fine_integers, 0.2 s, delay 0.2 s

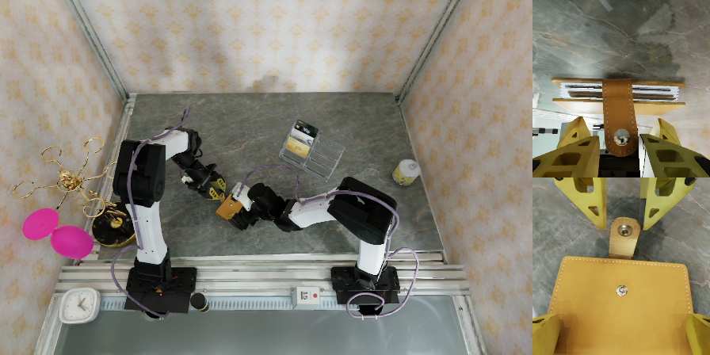R 229 85 30, 39 66 -64, 86 -50 0, 79. L 265 143 49, -37 -61 -71, 86 -51 -1, 21. Camera -189 15 960, 49 -2 -87, -1 -100 2
22925,8545,2959,-21801,-12529,-10284,7863,26461,14337,4928,22566,12949,-9446,2053

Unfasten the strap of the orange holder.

22612,7855,1884,-22202,-12595,-9848,7830,26171,14158,4424,22697,12720,-9498,1752
